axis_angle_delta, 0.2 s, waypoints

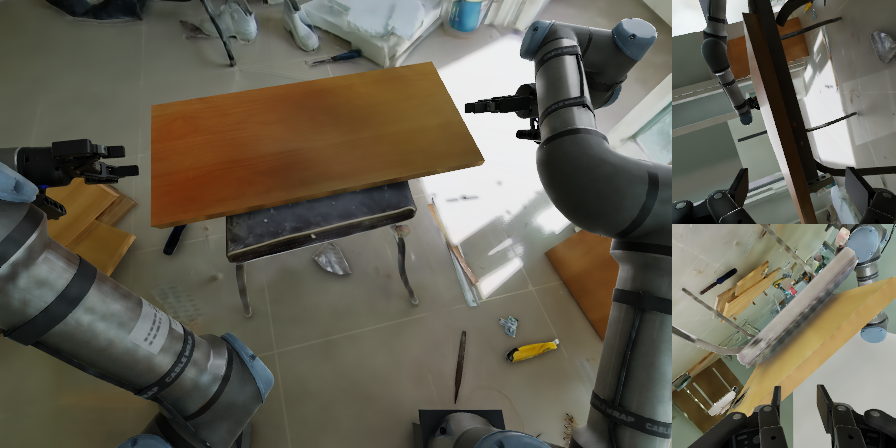R 672 -312 472, -17 99 0, -70 -12 70, 36. L 520 397 475, 25 -95 -19, 21 25 -95, 87. Camera 104 2 1027, 45 -1 -89, 0 -100 1

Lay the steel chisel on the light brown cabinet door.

right position: 0.1 -0.3 -0.4; rotation: 0.17 -0.98 0.00 11.3; gripper: 3.6
left position: -0.1 0.2 0.1; rotation: 0.75 -0.66 0.00 8.2; gripper: 8.7
